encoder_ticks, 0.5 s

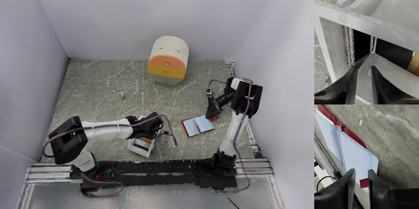R joints -18 137 94 -85 -39 -50, 291 -312 21, -25 76 -61, 18 -58 -79, 19. L joints -63 88 51 -26 -15 53, 211 47 67, 42 -27 -87, -82 31 -49, 16. Camera -175 35 938, 51 -5 -86, -3 -100 4
1839,3603,3116,1076,1600,1480,19,1333,3052,2623,1753,1878,2653,16

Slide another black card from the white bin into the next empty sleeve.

1839,3604,3116,1082,1600,1480,19,1337,3058,2627,1764,1879,2656,17
